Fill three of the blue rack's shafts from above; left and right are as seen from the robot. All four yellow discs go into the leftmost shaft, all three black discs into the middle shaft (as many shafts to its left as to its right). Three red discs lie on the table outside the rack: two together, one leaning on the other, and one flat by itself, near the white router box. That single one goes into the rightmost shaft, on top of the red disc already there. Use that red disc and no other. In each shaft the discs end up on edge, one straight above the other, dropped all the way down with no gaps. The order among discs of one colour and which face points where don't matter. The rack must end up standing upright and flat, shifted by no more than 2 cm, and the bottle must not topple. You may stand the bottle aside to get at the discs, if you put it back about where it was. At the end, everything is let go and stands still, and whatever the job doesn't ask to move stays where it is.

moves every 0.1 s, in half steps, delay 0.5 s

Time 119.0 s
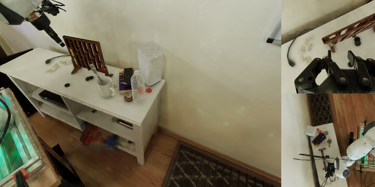C544 R384589446517594530562513422049e394449349

R465538472497538541500
R466536473498538540500
R470534475498538540500
R471534477498538540500
R475532479498538540500
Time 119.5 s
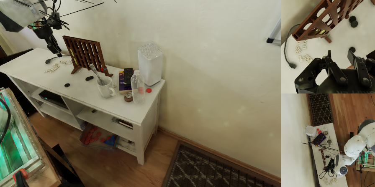C544 R380600437505598519535516408049e401454351

R480530480501538540500
R485528481501540540500
R491528482503540539500
R495526484503540539500
R499526486504542538500
